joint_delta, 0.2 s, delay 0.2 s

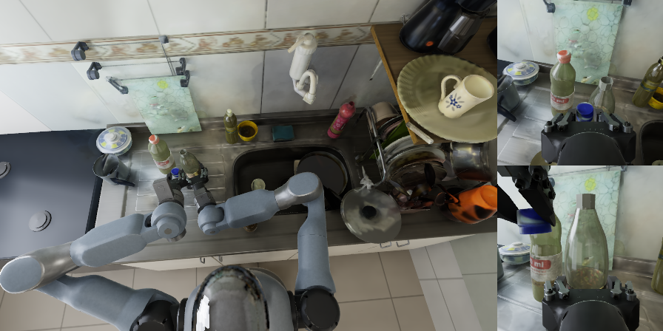R joints -154 -83 103 104 95 12 75, 557 187 276, 90 34 -27, 35 -94 1, 69. L joints 122 28 -112 -136 -147 1 -86, 479 217 387, 78 14 -61, 22 -97 5, 32. Camera 70 -37 1266, 43 -2 -90, -7 -100 -1

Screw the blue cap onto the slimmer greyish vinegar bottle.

R497476501484504516537485 L261710701550406324504488
